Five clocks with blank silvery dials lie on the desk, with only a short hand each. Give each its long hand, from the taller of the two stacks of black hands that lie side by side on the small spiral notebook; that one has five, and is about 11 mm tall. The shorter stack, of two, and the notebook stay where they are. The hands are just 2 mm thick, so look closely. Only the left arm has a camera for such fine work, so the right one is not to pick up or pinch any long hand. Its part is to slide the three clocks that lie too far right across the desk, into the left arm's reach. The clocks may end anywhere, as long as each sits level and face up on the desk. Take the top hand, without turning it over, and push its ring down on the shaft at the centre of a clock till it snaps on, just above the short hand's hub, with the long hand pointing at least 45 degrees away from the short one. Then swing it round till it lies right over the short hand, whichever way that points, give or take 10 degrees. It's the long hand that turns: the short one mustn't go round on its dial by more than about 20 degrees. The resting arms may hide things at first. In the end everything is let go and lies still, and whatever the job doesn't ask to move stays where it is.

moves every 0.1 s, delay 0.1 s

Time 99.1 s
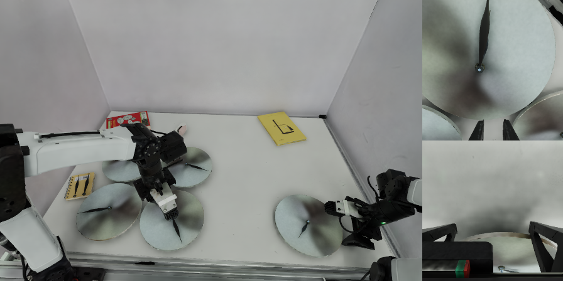C543 R601670328465593512472502404096 L457652340501600498421499438020

R482503498499497505500 L473503501500472500500
R481502501499495505500 L474503501501473499500
R475501506499491504500 L475503502501473499500
R470500511499489504500 L475503502501473499500
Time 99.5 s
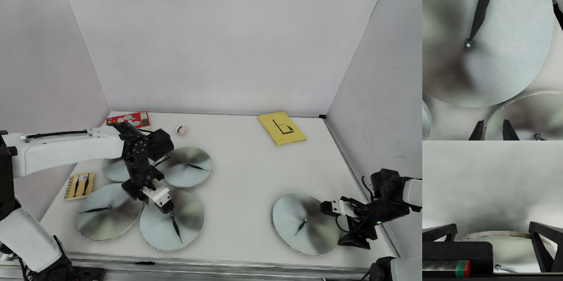C543 R597671328463592509476500403096 L448652341500600497439498421020

R465498519501487503500 L476504503501473499500
R464497523501487502500 L476505502501473499500
R461497524501486502500 L476505502502473499500
R460498524501485502500 L476505503502473499500
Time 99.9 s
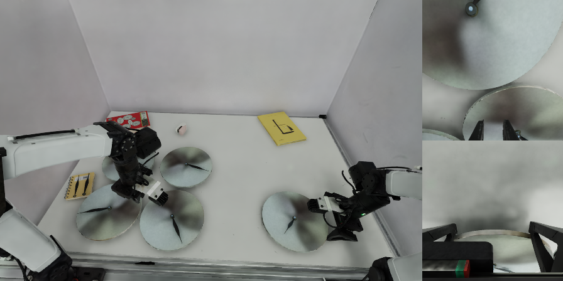C543 R587670333461592502492499400096 L440653342500600496460497408020

R458498523501483502500 L477504504502473499500
R456498521501482502500 L477505504502473499500
R467498514501487502500 L485505502502480499500
R467498512500487502500 L485505501502480499500
